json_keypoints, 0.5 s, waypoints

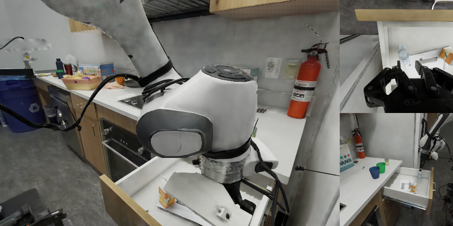R 448 -291 169, 17 1 -98, 0 100 1, 43. Camera 162 -385 537, 71 61 -37, 65 -76 0
{"arm": {"points": [427.0, -291.9, 287.2, 447.8, -322.4, 168.8, 447.9, -259.7, 169.3]}}

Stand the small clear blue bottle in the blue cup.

{"arm": {"points": [430.8, -294.9, 267.5, 451.1, -325.5, 149.0, 451.1, -263.2, 149.4]}}
